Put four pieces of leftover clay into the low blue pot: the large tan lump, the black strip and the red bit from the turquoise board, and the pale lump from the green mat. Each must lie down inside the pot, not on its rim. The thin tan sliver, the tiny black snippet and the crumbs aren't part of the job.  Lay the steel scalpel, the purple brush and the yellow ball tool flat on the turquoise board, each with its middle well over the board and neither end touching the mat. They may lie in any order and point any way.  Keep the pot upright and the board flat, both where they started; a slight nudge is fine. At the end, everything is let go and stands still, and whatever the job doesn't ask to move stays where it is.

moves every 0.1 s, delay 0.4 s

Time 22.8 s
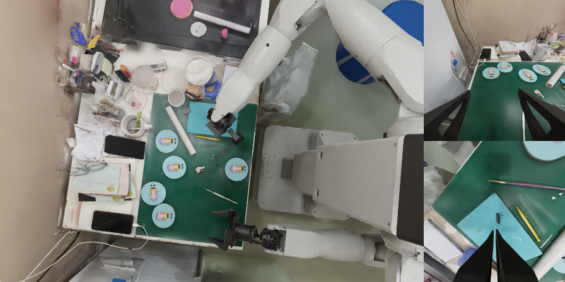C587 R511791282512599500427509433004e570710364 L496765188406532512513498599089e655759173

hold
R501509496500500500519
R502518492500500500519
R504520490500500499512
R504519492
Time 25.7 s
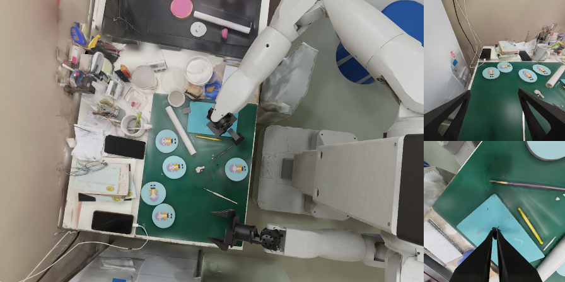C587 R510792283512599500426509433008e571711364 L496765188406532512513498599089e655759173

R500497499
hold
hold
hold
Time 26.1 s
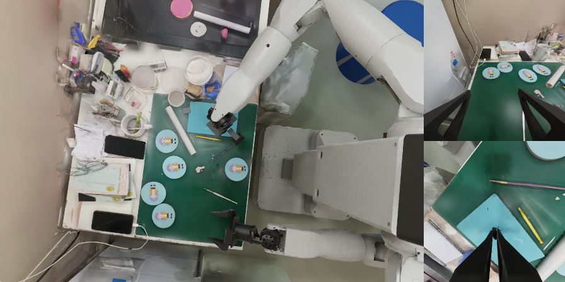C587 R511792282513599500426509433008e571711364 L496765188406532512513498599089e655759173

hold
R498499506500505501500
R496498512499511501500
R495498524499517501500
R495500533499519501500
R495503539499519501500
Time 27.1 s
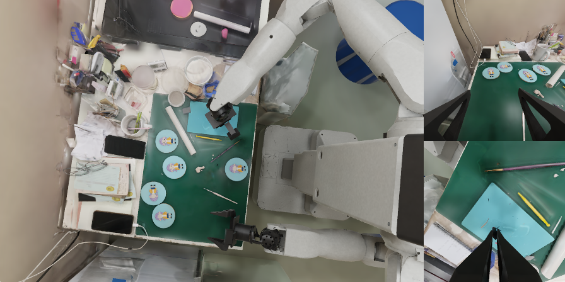C587 R509790290510599495414506449008e576709368 L496765188406532512513498599089e655759173

R495502528499513501500
R496504535501514500500
R495502533499516501500
R495501525499512501500e514501505
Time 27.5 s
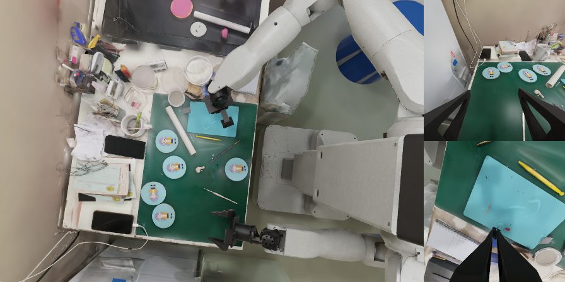C587 R507790301508599491406504467008e583707373 L496765188406532512513498599089e655759173

R498504527500513500500e515502505
R499507523500515500500
R501507516499512500500
R501508513499511500500
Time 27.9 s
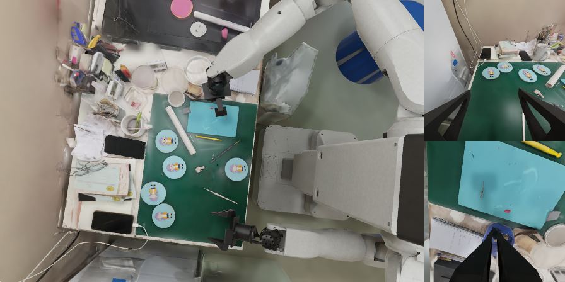C587 R504790312504599488401502485008e588705376 L496765188406532512513498599089e655759173

R499509511499513501500
R499510507500508500500
R503512504500503499500
R501510502
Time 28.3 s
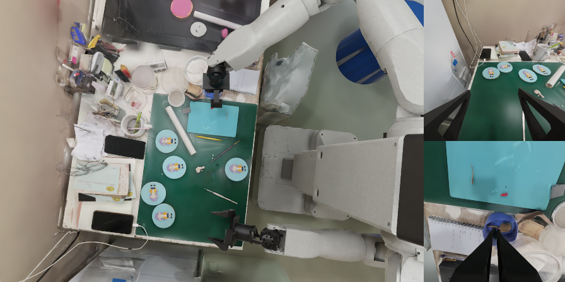C587 R504792319501599487400502502008e593706377 L496765188406532512513498599089e655759173

R501510500
R501509500
R500509500
R501510501
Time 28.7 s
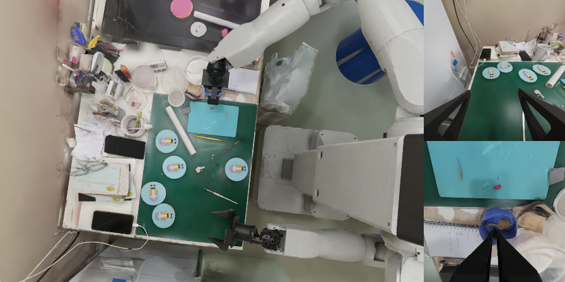C587 R503794321499599486401500512008e594707377 L496765188406532512513498599089e655759173

R501509501
R502506500
R501504500
R500502501
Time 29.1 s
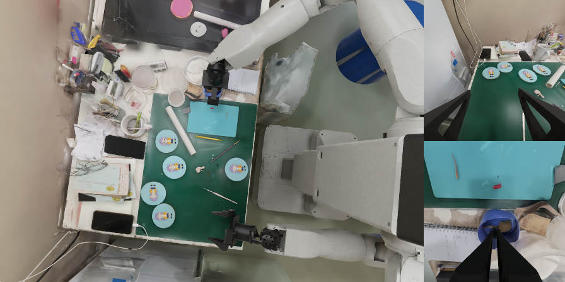C587 R502797321499599486401500512008e594708377 L496765188406532512513498599089e655759173

R500502501
R500502501
R500502501
hold
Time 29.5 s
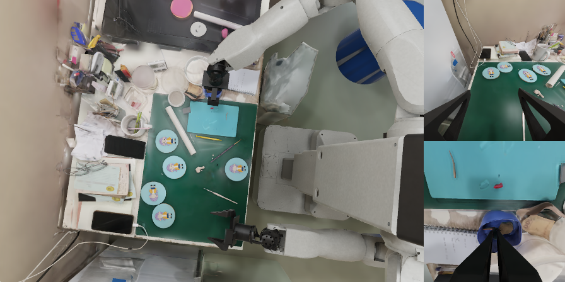C587 R503798321499599486401501512008e594709376 L496765188406532512513498599089e655759173

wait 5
R500500500500500500509
R500500500500500500509
R500500500500500500507
hold
hold
hold
R500489500
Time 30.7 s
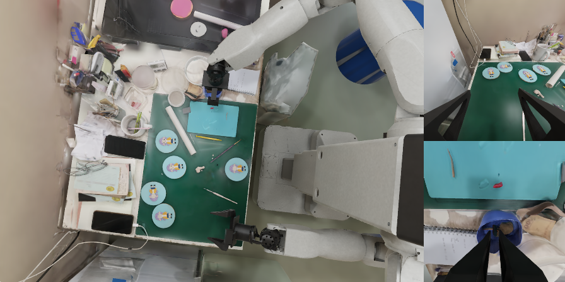C587 R503799321499599486401501513015e594709376 L496765188406532512513498599089e655759173

R500479500
R499478500500505501500
R497482502501511503500
R498485500500516503511
R502487496499519502511
R504490492499519501507
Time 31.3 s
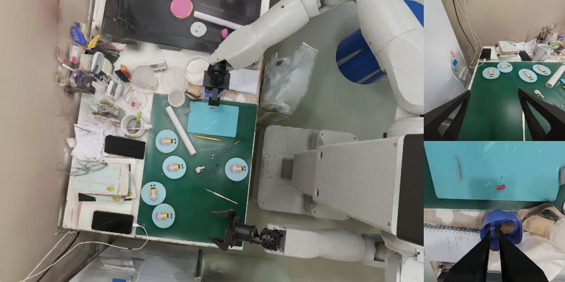C587 R504796321500599486401502513016e594708377 L496765188406532512513498599089e655759173

R503492489499518502500
R502495487498516501500
R503499487498509500500
R503501490499507499500
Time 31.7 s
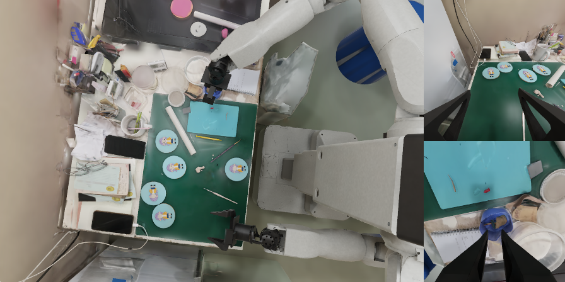C587 R502789320492599487407497536025e597707378 L496765188406532512513498599089e655759173

R501498491499510500500e471449514
R495491493499514501500e465440515
R490486495500521502500e462436513
R490487493499527501500e461439510
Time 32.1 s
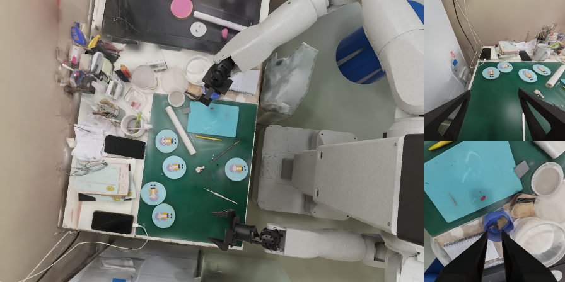C587 R502788317488599488415496553026e599709377 L496765188406532512513498599089e655759173

R493490489499532499500e461446506
R495492487499537497500e464456503
R496494487499541495500e467469499
R496494486500543493500e470481495
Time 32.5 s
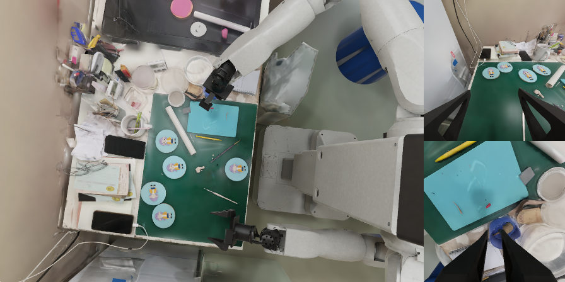C587 R502789312487598486418498557026e594704379 L496765188406532512513498599089e655759173

R498498484500543491500e472492491
R502502484500541489500e474499489
R505504486500534489500e478501490
R507508488500531488500e480504490
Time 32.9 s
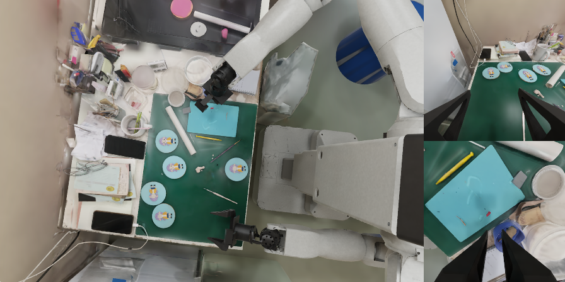C587 R500788308484597485431500572026e588698379 L496765188406532512513498599089e655759173

R506508490500527489500e482505490
R502507492500523491500e485505491
R500507494500518493500
R498507495499513496500
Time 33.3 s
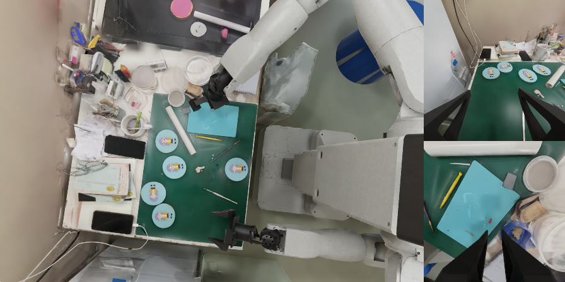C587 R499788304485598487455505589026e583697378 L496765188406532512513498599089e655759173

R497504498499507498500
R499502500
R499502500
hold
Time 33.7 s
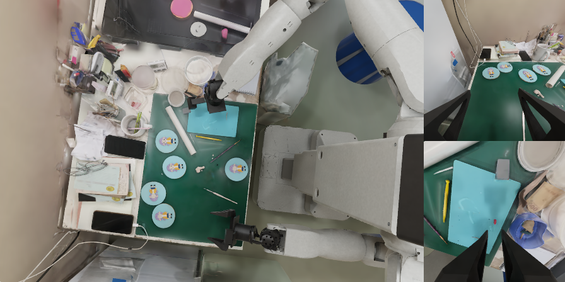C587 R500791301493599491483508598026e579698375 L496765188406532512513498599089e655759173

hold
hold
hold
R498506499500502500491
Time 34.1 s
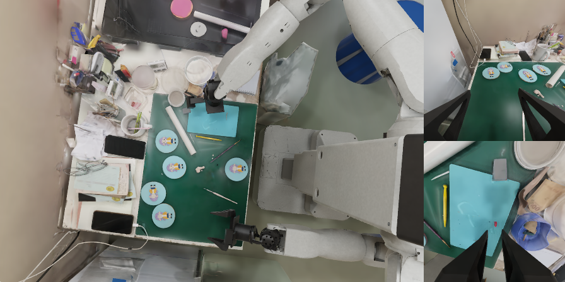C587 R500792301493599491488509599026e578699374 L496765188406532512513498599089e655759173

R497512499500504500491
R497515499500505500494
R499514499500505500500
R500510499
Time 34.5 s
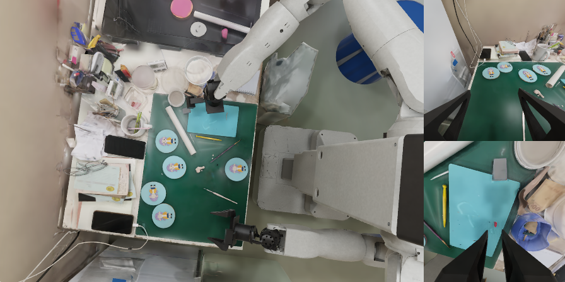C587 R500793301493599491488509599024e578699374 L496765188406532512513498599089e655759173

R500508499
R500505499
R500504500
R500503500
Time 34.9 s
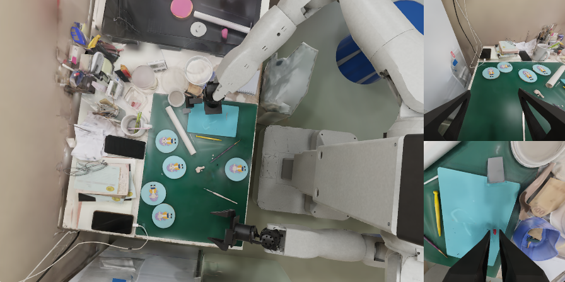C587 R498798301492599491494508599017e577702372 L496765188406532512513498599089e655759173

R500503500
R500503501
R501503501
R501502501500500500490
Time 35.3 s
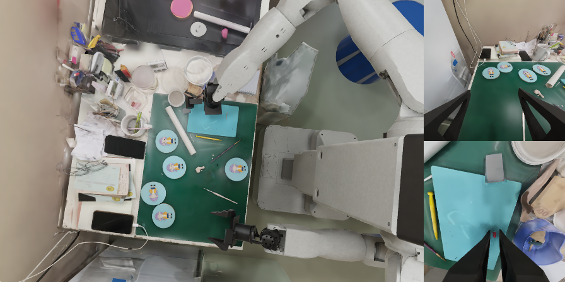C587 R498799301492599492494508600017e577703372 L496765188406532512513498599089e655759173

R501503501500500500490
R502503500
R502502501
R502502501
R502502501
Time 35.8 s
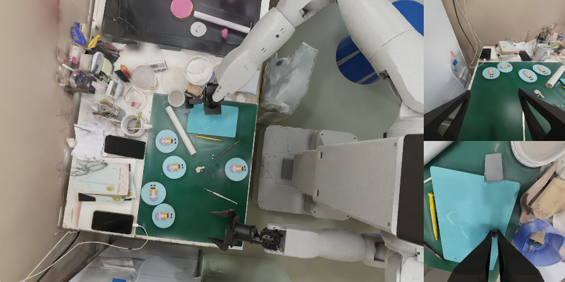C587 R498799301492599491494508599008e576703372 L496765188406532512513498599089e655759173

R502496501
R502490501
R502479506
R500470513
R496475512
R493484507
R495492499
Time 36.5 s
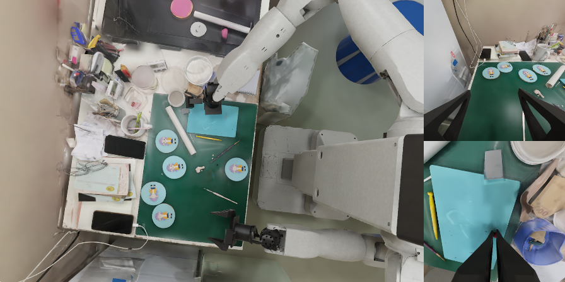C587 R499799301493599491495508600006e577702372 L496765188406532512513498599089e655759173

R497494496
R498495497
R498497498
R497497500
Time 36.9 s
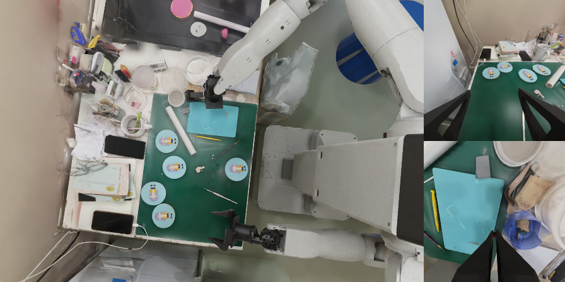C587 R499793306492599492496507600006e580699375 L496765188406532512513498599089e655759173

R498498500
hold
hold
hold
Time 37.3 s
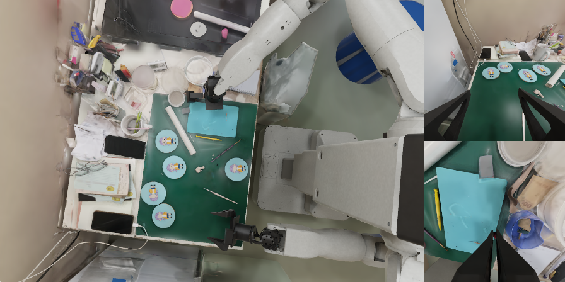C587 R499793305492599492495508600006e580699375 L496765188406532512513498599089e655759173

R502499507501500500500
R504497513502500501500
R507497525503500502500
R509499535504501502500
R507500526
R506502522502501501500
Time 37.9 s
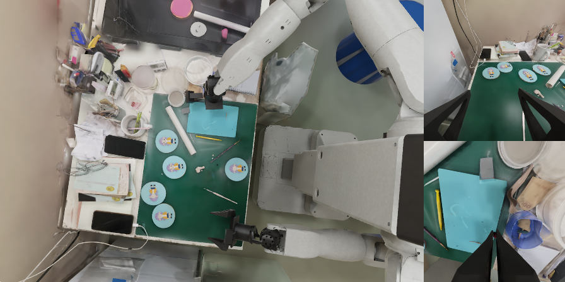C587 R499792305492599492494508600006e580698376 L496765188406532512513498599089e655759173

R507503519502499502500
R508503516
R508508516502501500500
R506511510502501501500
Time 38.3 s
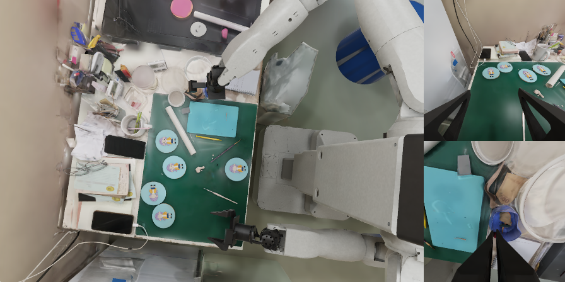C587 R501791316489599496496503600006e586695379 L496765188406532512513498599089e655759173

R504512505
R504511503
R502510502
R500510501
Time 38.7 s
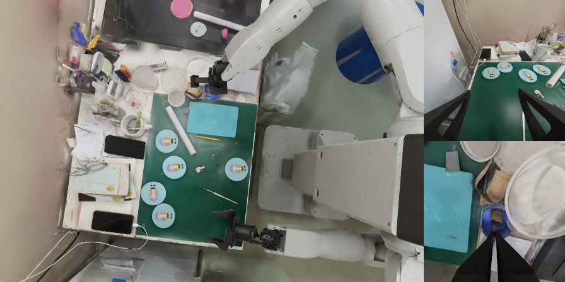C587 R502791321487599498495501600006e589694381 L496765188406532512513498599089e655759173

R501510500
R502510500
R502511501
R502509502e502508498
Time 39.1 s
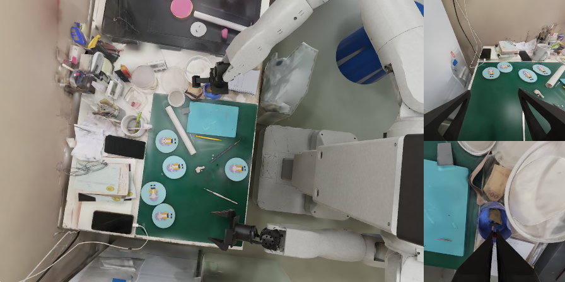C587 R503795322487599499495501600006e589695381 L496765188406532512513498599089e655759173

R502506501e502507498
R504505501
R502504501
R501502502
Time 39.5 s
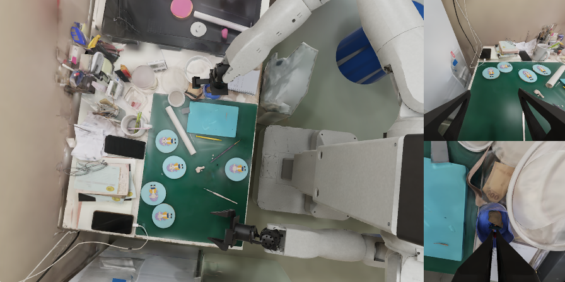C587 R503797321486599499495501600006e589696380 L496765188406532512513498599089e655759173

hold
hold
hold
R500500501500500500509
